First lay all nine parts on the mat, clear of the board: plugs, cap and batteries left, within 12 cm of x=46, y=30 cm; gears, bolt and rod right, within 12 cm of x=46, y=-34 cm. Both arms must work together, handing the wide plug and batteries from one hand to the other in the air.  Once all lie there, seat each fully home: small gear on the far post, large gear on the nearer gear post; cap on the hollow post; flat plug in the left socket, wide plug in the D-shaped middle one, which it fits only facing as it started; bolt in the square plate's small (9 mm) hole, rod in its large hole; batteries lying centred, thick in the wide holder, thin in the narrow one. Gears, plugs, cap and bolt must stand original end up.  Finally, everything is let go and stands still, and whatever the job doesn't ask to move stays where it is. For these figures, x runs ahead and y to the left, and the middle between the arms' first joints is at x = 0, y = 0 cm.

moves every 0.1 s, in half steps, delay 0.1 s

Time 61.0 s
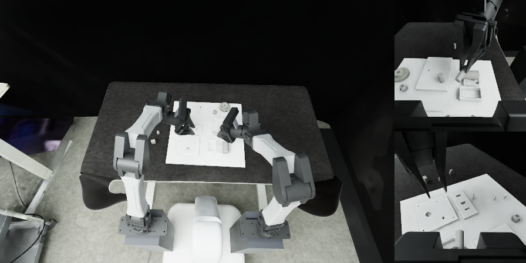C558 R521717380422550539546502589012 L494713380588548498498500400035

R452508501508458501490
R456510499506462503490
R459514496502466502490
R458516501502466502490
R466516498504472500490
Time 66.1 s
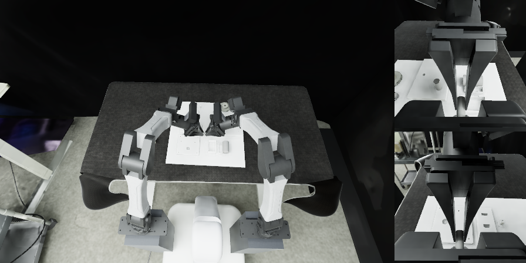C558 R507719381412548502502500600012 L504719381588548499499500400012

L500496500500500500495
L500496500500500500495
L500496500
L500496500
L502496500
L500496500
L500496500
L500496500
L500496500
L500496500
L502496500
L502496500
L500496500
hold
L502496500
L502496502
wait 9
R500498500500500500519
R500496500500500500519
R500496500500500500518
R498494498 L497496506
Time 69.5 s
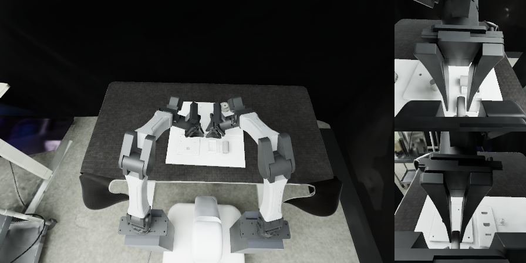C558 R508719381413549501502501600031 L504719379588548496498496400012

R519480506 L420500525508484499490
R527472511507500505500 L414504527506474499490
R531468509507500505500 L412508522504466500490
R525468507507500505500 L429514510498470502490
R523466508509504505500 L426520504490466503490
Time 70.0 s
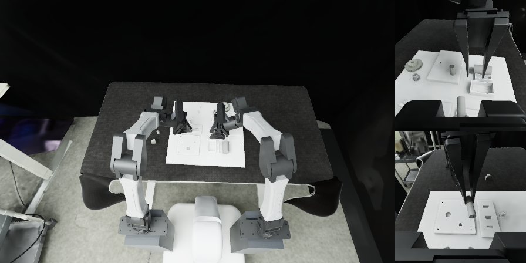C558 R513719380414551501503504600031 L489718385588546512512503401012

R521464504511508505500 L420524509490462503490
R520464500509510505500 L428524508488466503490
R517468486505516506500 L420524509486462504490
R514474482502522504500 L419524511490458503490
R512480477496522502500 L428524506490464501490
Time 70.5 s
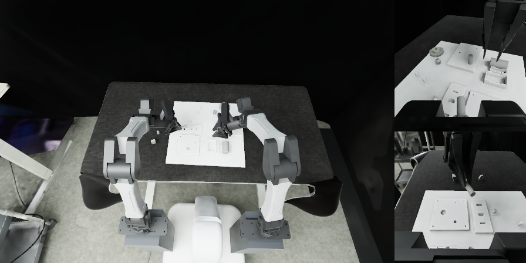C558 R516718382413549508508498600031 L477719390584546530532503405012

R513484474492528501506 L422524506488460501490
R514488476494532501506 L418526509488458501490
R513488474492528501500 L428526504488462501490
R513490472492534501500 L422526506488460501490
R513494474494538503500 L416526509490458501490
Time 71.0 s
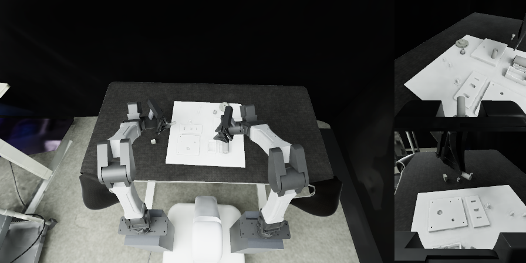C558 R518718379415548523525497597037 L463720395575546548553502415012

R513494472492534503500 L426526506490462501490
R511496471490536503507 L420528507490460499490
R511498473492540503507 L416528509490456499490
R511498475492534503500 L428528504490462499490
R513498474492538503500 L424538502488458499490
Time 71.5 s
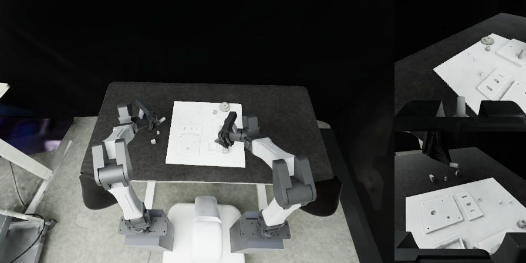C558 R520719376422547541545497589044 L449721400562545564571502429012

R516500476494542503500 L420546505490456499490
R512498477494536503500 L432548501488462499490
R514500478494538503506 L428564500486458498490
R516500480498542502506 L426580502485456496490
R514500478498536502505 L435584495483462494490
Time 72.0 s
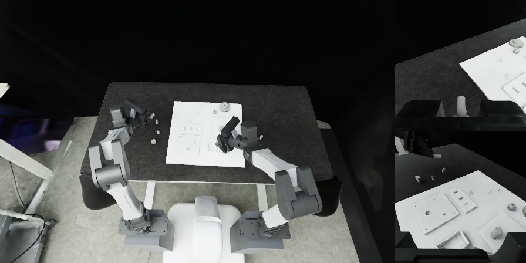C558 R522720373433548556563499577047 L437720405546543578584505447012

R518502478498542504500 L434600489479458492490
R522502480498548504500 L435600491481456494490
R523506473496552504500 L443596490481462494490
R525506475498556504500 L452596485479470494490
R528508479500558504500 L468590481481480496490
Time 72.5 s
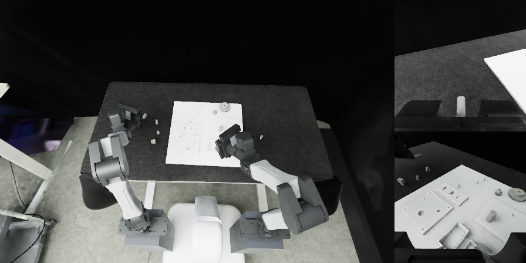C558 R523722368448548571580499559049 L427728409530543585594503466012

R532508478500560504500 L480586478485486496490
R534510478501562506500 L485574477486490498490
R536506478503562506500 L489568473485492496490
R534504480503560506500 L489560475486492498490
R534502484503554506500 L489558475486494498490
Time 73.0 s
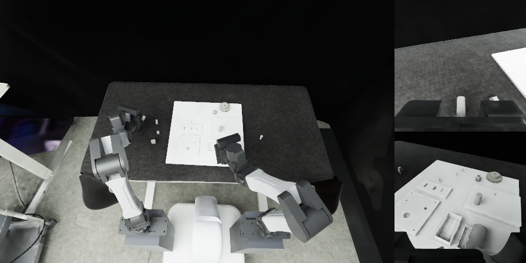C558 R526726363473549583595499531049 L425732409526544586595502470012

R533502484503548506500 L489556475486494498490
R527500487503534506500 L489556477486494498490
R523504485502530504500 L492548479488494497490
R520506484500530504500 L495528487494496499490
R520510480500530502500 L498510496
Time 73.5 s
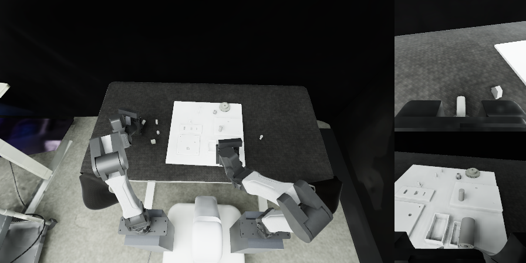C558 R529726361493548588600500508049 L424739406525548584596499472012

R518508482500528504500 L498504498
R513506489502520504500 L498504498
R509504493502514502500
R508504495500508502500
R504502496
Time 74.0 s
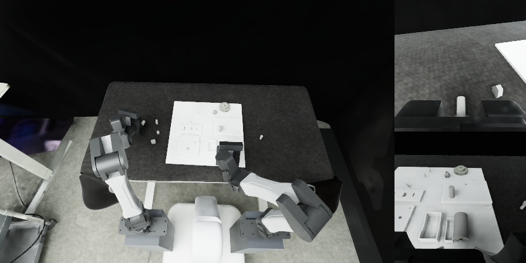C558 R531727359504547588600500495049 L424739406525548584596499472012

R504502496
R502502496
R502502496
R502502496
hold
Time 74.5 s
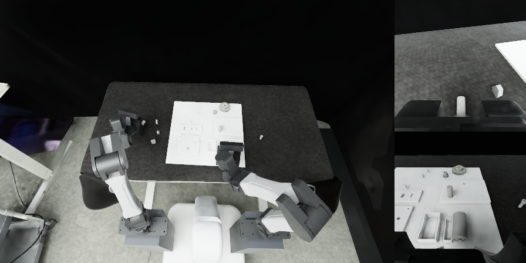C558 R531727359505547588600501494049 L424739406525548584596499472012

hold
R504504516 L500500498500500500519
R506506536 L500496498500500500519
R504510554 L500496498500500500517
R503508564 L498492502
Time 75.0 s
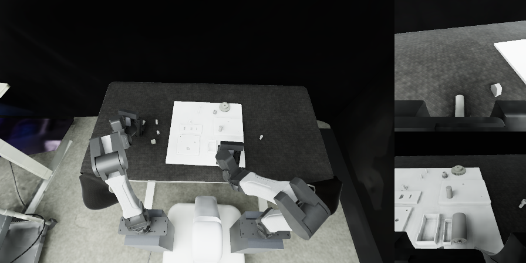C558 R532729361506547588600501492049 L424739406526548584596498472031

R492500559502494500500 L498492502
R487498550504492502500 L500492502
R488506538502492500500 L500486502
R492514533500494500500 L500482502
R491514531 L500476502
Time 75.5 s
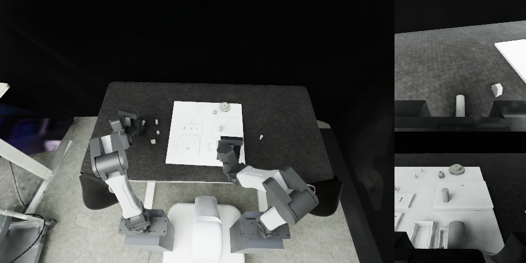C558 R533733368507548587600500493049 L424739406525548584596499472029

R493512531 L500470502
R493504527 L504454502
R492496523 L507436505
R492490521 L519426506506508501505
R492488521 L531414509510516503505
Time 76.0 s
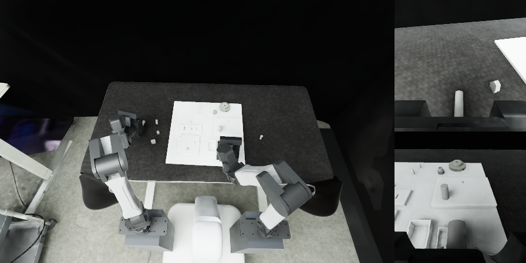C558 R533736369506549587600500493049 L424739403525552582596496473031

R492488521 L555404510517532504513
R492488521 L576396510521546504510
R494490517 L568398519525542505500
R497496508 L578400518527548505504
L588402511525550503506
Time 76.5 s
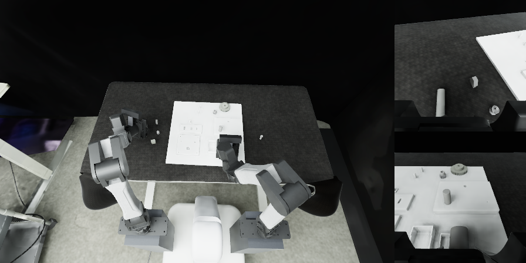C558 R532735372505548588600501494049 L431736398536555575592493461046

L574408512525544503500
L582404511528548503500
L585404507526550503500
L576410510526544503500
L581406509528546503500
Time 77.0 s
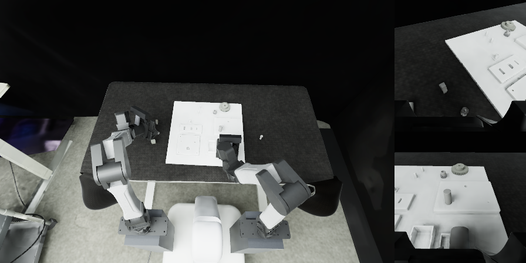C558 R532735372504548588600501495049 L444732394554555564580490441050

L587408505528550501500
L575412508528544501500
L579408507530546499500
L585410501528548499500
L575414506528542499500
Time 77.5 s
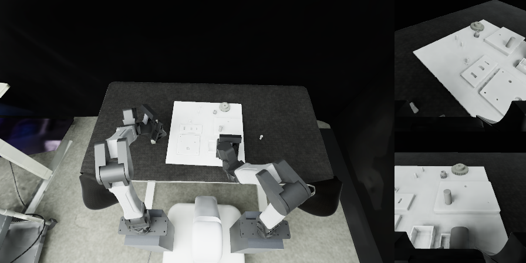C558 R532735372504548588600501495049 L456728390568554549564489424050

L581412505530546499500
L587414501528548497500
L575422504528542497500
L581426503528544495500
L586434495524548495500
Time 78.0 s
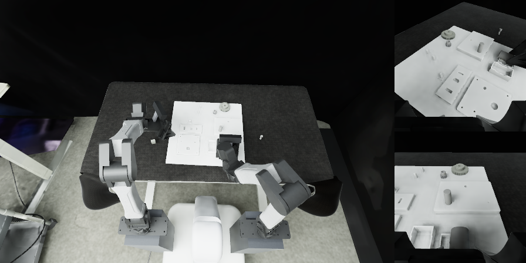C558 R532735372504548588600501495049 L469722386578552533544491411050

L574440500523542493500
L578448500523542493500
L574452496519540494500
L574452498519540494500
L559454506521532492500
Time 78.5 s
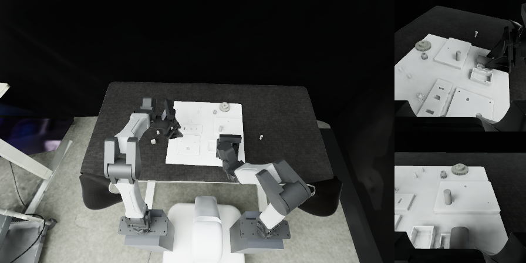C558 R532735372504548588600501495049 L481717382584551515523491403050

L551456507521526492500
L547458505517524492500
L549458503515524492500
L549460505517522492500
L543462505517520492500
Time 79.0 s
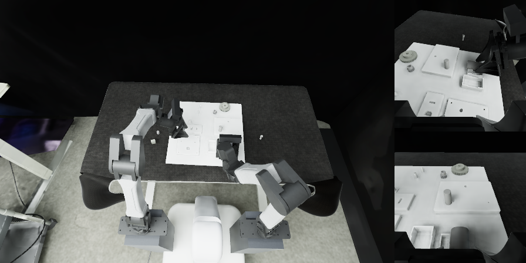C558 R532735372504548588600501495049 L487715380586550505510493401050

L541462504513518493500
L539462504513518493500
L541462504515518492500
L537464504515516492500
L533466506513514493500
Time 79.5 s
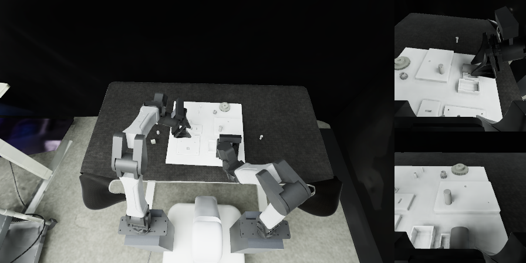C558 R532735372504548588600501495049 L490714379586550500503494400050

L527468507513510493500
L523468510513508491500
L523468508511508491500
L523468508511508493500
L521472506511508493500
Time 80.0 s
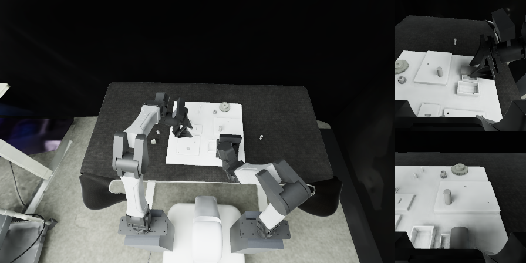C558 R532735372504548588600501495049 L492713380587549498501496400050

L514482502506504495500
L506490499
L500494502
L500494502
L500496502
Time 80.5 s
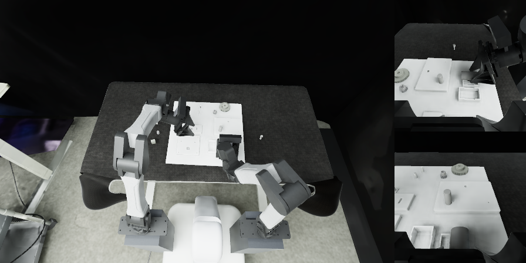C558 R532735372504548588600501495049 L494711380588547497498499400050

hold
hold
hold
R500500500500500500471
R500500500500500500471
R500500500500500500484
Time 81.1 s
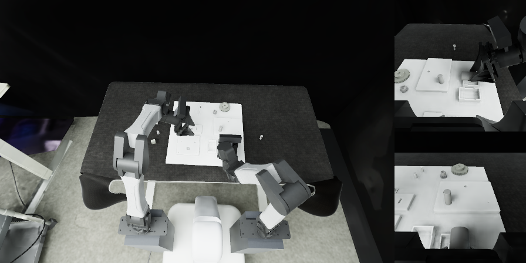C558 R532735372504548588600501495033 L494711380588547498498499400050

R500500500500500500491
R500500500500500500491
R500500500500500500491
R500490500
R500480500
R500470500
R500460498
R498450502504494504490
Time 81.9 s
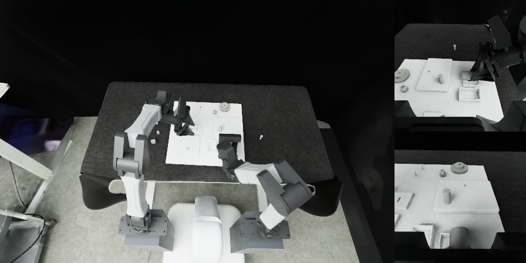C558 R533734371505550587600499495030 L494711380588547498498499400050

R494444505506488503490
R492446505506474503490
R486452502504460502490
R480462500502450500490
R470472497500442498490
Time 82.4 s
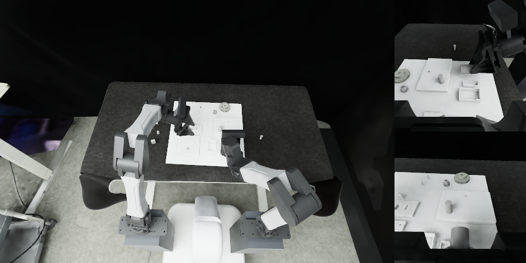C558 R534726373497547588600500503030 L494711380588547498498499400050

R461482496500438498490
R453482497500436498490
R448476500502436500490
R446472504504436500490
R446478504504436500490
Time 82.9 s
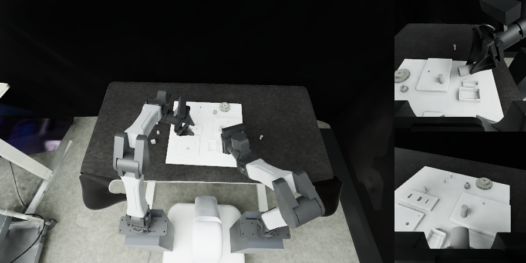C558 R530723375471548583594500533030 L494711380588547498498499400050

R448488500502436498490
R449494495500436498490
R451494495500436498490
R452488499502436500490
R452486499502436502490
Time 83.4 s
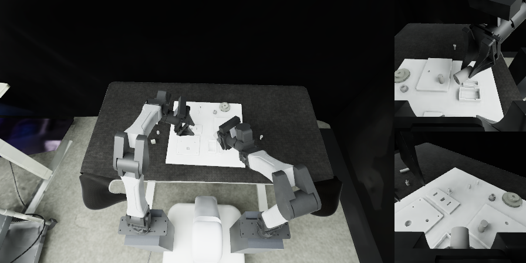C558 R523721378446549568578500562030 L494711380588547498498499400050

R451486497502438502490
R451486495504438502490
R453484497506438503490
R456484499506438503490
R458484499506438503490
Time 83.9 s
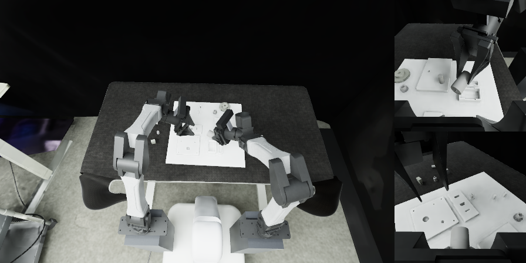C558 R517720380427551545553502585030 L494711380588547498498499400050

R458482501509440505490
R468482498511454507490
R472482499511460507490
R473486495507462505490
R474488501507462505490
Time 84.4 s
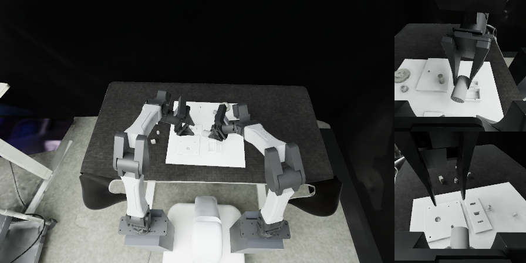C558 R511718381417551522527503596030 L494711380588547498498499400050

R474490501509464505490
R474490499509466507490
R472490499509468507490
R475490497507474507490
R479492496507480507490
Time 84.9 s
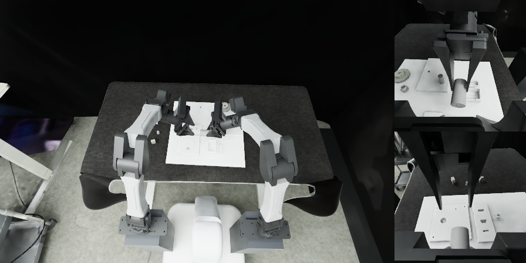C558 R509717382414551507509502600030 L494711380588547498498499400050

R483494492505486506490
R485496490503490506490
R487498489500492504490
R487498489498494504490
R491500491
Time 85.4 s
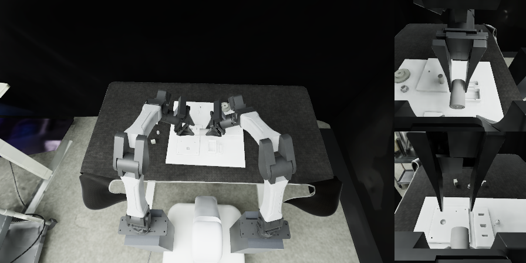C558 R508716382413549504504499600029 L494711380588547498498499400050

R493500493
R495500494
R496502496
R498502496
R498502498
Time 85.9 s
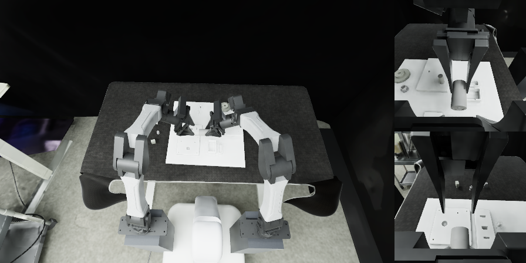C558 R507716382412548503503500600029 L494711380588547498498499400050

hold
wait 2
L510508501
L522518502500502500500
L532526497
L531532493494502503500
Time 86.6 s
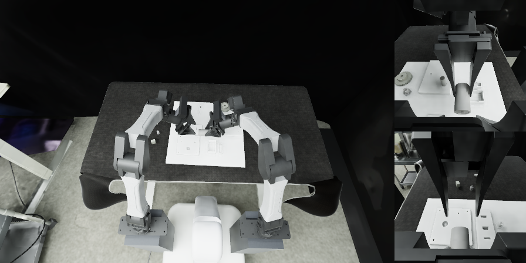C558 R507716381412548502502500600029 L496711382588547499497503400050

L523532491490500503500
L515532492490498503500
L511534495490498503500
L511534495490498503500
L510530495490498503500
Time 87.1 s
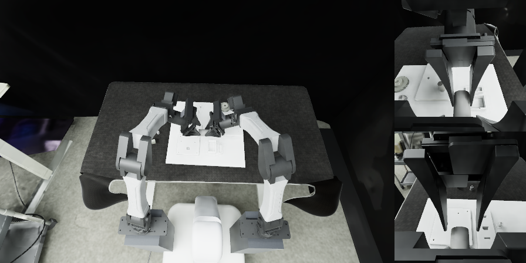C558 R507716381412548502502500600029 L501713381588547498496504400050

L510530495488498503500
L509532493488498503500
L511534495490498501500
L507534493490498501500
L501532492488498503500
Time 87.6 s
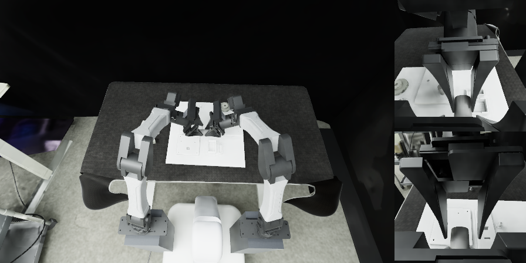C558 R507716381412548502502500600029 L504713381588547499496505400050

L499528494488498503500
L500526496490500503500
L500526496490500503500
L500526496492500503500
L500524498492500503500
